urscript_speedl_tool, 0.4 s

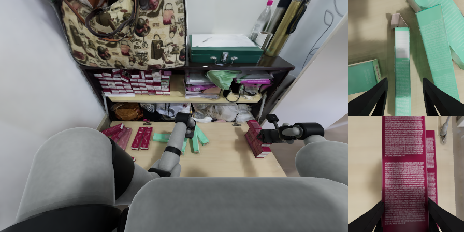R 493 569 385, -1 87 48, 100 1 -1, 44. L 77 635 449, 15 94 31, 96 -6 -29, 43. Base. Camera 718, 0 72 70, 100 0 0

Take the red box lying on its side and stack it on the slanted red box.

speedl(in_tool([-0.025, 0.051, 0.030, 0.00, -0.01, 0.01]), a=5) # right
rq_move(146) # right
speedl(in_tool([-0.010, -0.011, 0.070, 0.03, -0.02, 0.03]), a=5) # left
rq_move(134) # left
set_base([0.000, 0.000, 0.000])
